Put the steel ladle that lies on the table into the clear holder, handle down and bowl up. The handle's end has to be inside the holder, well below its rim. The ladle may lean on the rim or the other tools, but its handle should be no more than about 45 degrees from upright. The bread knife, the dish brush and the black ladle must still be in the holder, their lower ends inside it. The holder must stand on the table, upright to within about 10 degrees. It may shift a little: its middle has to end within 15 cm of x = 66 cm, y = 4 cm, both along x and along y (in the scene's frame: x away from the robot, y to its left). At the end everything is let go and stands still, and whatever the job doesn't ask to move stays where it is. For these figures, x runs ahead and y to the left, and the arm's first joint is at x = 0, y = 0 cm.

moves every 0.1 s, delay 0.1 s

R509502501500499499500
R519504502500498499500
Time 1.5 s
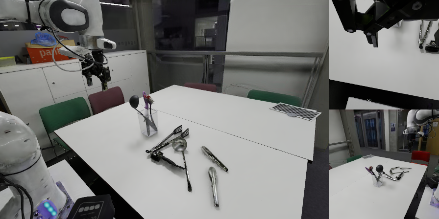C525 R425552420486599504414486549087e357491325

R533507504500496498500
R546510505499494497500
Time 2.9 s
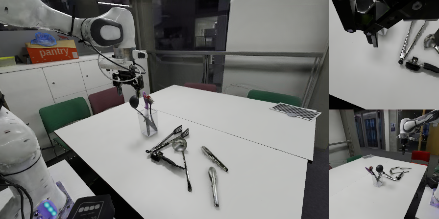C525 R459566425494600502406494534087e374484343

R542516506499494497500
R543518506498494497500
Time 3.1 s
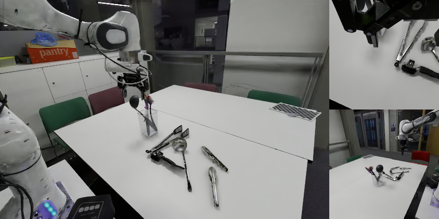C525 R464570426495600502405495531087e377483347

R544520507498493496500
R548523508499492495500
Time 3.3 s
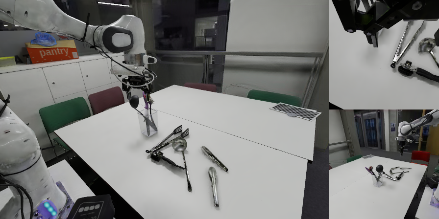C525 R469573427496600501404496529087e380483350

R540519506499494496500
R541521506499494496500
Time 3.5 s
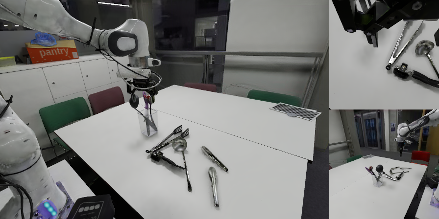C525 R474576428498600501404498526087e383483354

R542523507499493496500
R545526508499492495500
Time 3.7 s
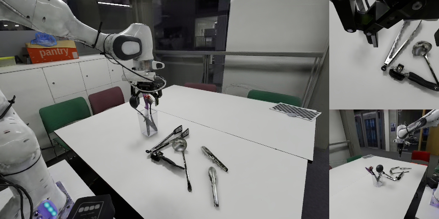C525 R478580429499600501403499524087e386484357

R538521507499494496500
R538525507499494497500
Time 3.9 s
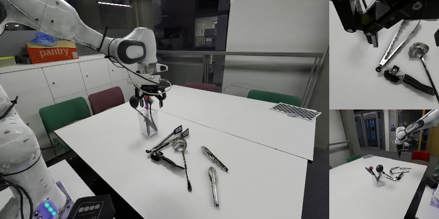C525 R483584429501600501402501521087e389484361

R538527508499493496500
R541530509500492496500
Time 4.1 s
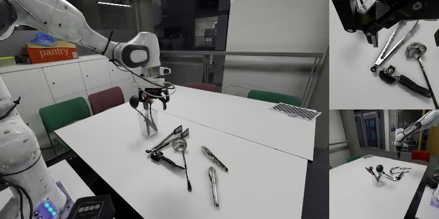C525 R487587430503600500402503519087e392485364

R535525508500494497500
R534527509500494497500
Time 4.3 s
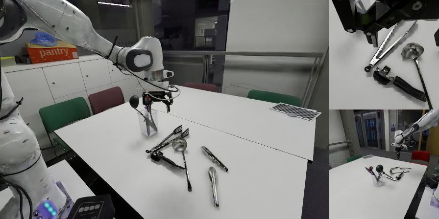C525 R491592431505600499401505515087e395486367

R534530510500493497500
R536534512501492496500
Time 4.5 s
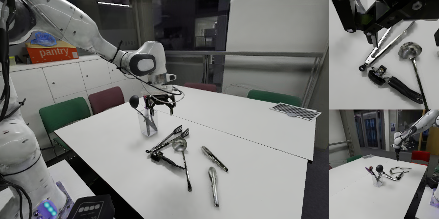C525 R495596432506600499401506513087e398488371

R531528510501494497500
R530531509501493497500
